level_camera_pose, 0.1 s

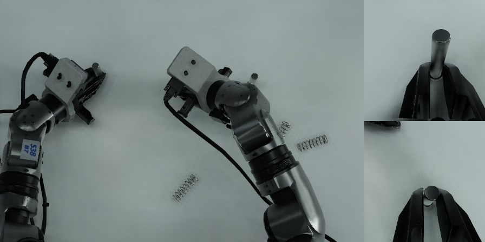R -7 921 253, -61 69 38, 54 2 84, 12. L -147 952 278, 57 48 66, 76 0 -65, 12. Camera 969, 0 98 20, 100 0 0
R498730313439569538554502584012 L463738320557548566576500435012

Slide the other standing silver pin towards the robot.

R501730316440568541557501582000 L463738319557549566576499435000
